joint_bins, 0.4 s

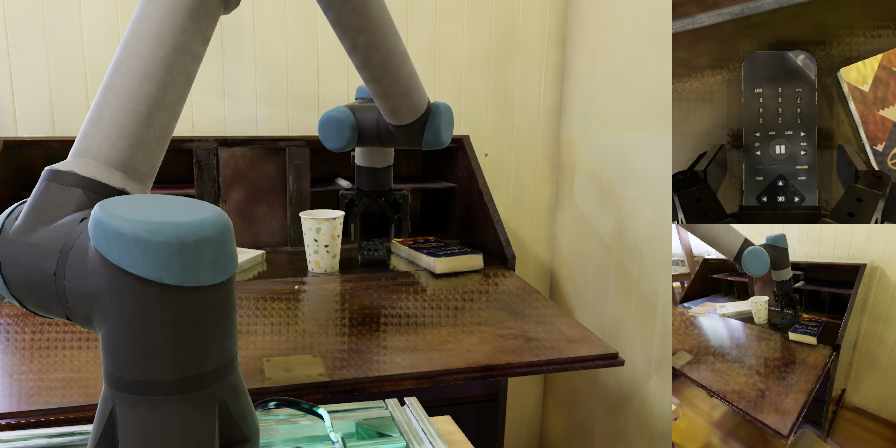R joints -222 -59 96 -137 -84 -30, 610 -334 53, 21 -4 -98, -20 -98 0, 72. Camera -480 -62 280, 97 -17 -18, -18 -98 0

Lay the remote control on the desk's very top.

128 135 131 119 128 128 216
